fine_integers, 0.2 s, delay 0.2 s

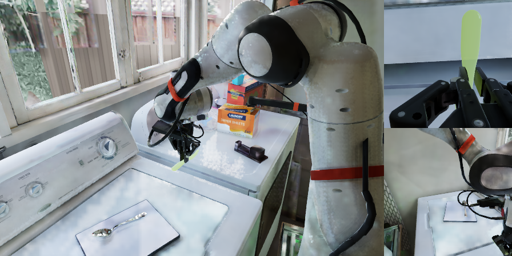R 475 -289 62, -1 -1 -100, 97 -23 0, 16. Camera 130 475 606, 34 -83 -44, -93 -38 0
47510,-28945,6161,24550,19511,-197,1624

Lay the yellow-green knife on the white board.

45823,-21139,7056,25269,18699,-36,0
